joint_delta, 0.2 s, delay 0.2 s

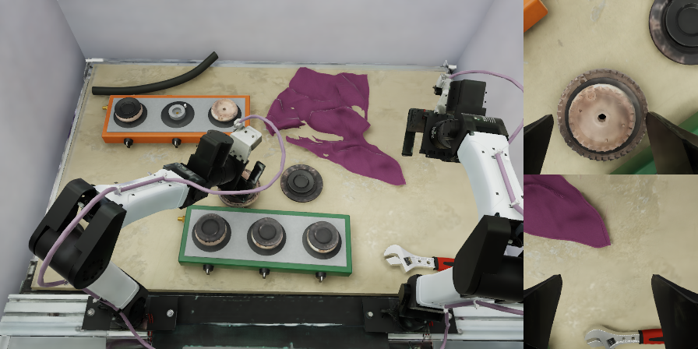R joints -8 82 68 -43 0 0, 337 -355 163, 54 -8 -84, -15 -99 0, 87. L joints -34 88 45 2 2 2, 320 77 77, 59 -46 -66, -61 -79 0, 87. Camera -175 32 962, 49 -1 -87, 1 -100 1

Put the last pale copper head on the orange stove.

R500500500500500500501 L500505495508498497501
